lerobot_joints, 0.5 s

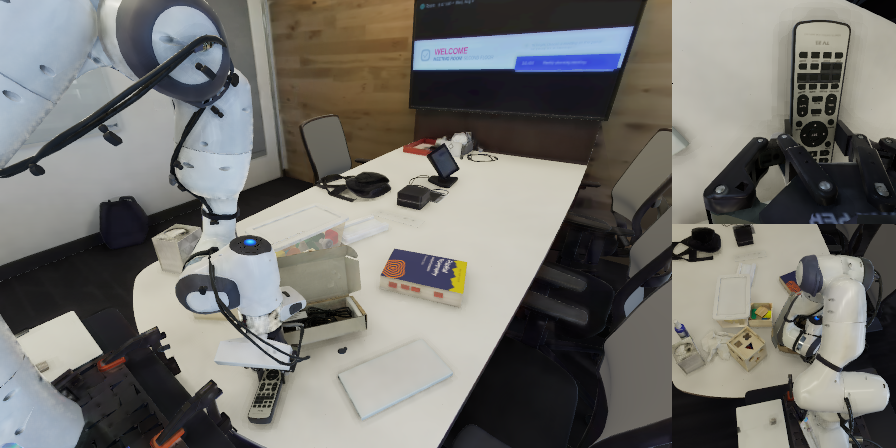R joints -14 48 11 -143 39 194 -78, 363 -60 19, 0 -1 -100, -53 85 0, 49. Camera 81 -495 648, 68 57 -45, 63 -78 -3
{"j1.pos": -14.1, "j2.pos": 48.3, "j3.pos": 11.2, "j4.pos": -143.0, "j5.pos": 38.8, "j6.pos": 193.7, "j7.pos": -78.1, "grip.pos": 56}

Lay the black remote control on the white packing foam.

{"j1.pos": -24.9, "j2.pos": 47.3, "j3.pos": 13.9, "j4.pos": -150.3, "j5.pos": 32.8, "j6.pos": 199.6, "j7.pos": -79.9, "grip.pos": 10}
